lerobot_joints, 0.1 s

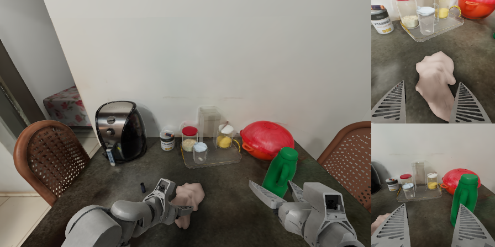R joints -144 5 9 -165 5 -24 8, 211 -255 235, 93 2 -38, 1 -100 -3, 119. L joints 93 22 16 -147 -20 73 6, 263 60 60, 60 -32 -73, -47 -88 0, 119. Base. Camera -116 26 662, 87 0 -50, 0 -100 -1
{"right_j1.pos": -143.6, "right_j2.pos": 4.7, "right_j3.pos": 8.6, "right_j4.pos": -165.3, "right_j5.pos": 5.5, "right_j6.pos": -23.9, "right_j7.pos": 7.7, "right_grip.pos": 99, "left_j1.pos": 93.1, "left_j2.pos": 21.8, "left_j3.pos": 15.6, "left_j4.pos": -146.5, "left_j5.pos": -19.7, "left_j6.pos": 73.5, "left_j7.pos": 6.3, "left_grip.pos": 99, "forward.pos": 0.0, "left.pos": 0.0, "turn_left.pos": 0.0}

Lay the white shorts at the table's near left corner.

{"right_j1.pos": -143.6, "right_j2.pos": 4.7, "right_j3.pos": 8.6, "right_j4.pos": -165.3, "right_j5.pos": 5.5, "right_j6.pos": -23.9, "right_j7.pos": 7.7, "right_grip.pos": 99, "left_j1.pos": 93.4, "left_j2.pos": 22.0, "left_j3.pos": 15.8, "left_j4.pos": -146.1, "left_j5.pos": -19.7, "left_j6.pos": 72.9, "left_j7.pos": 6.3, "left_grip.pos": 99, "forward.pos": -0.2, "left.pos": 0.0, "turn_left.pos": 0.0}
